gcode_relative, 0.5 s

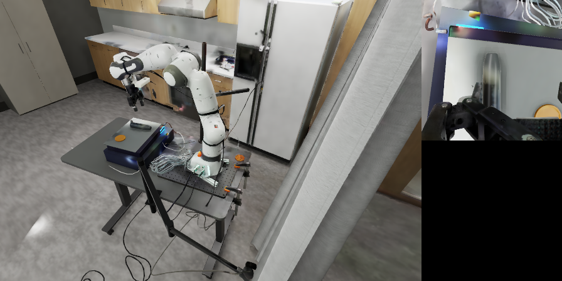R -67 -537 308, 7 24 -97, 98 18 11, 87. Camera 932 363 1027, -73 -29 -61, -37 93 0

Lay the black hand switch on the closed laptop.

M2
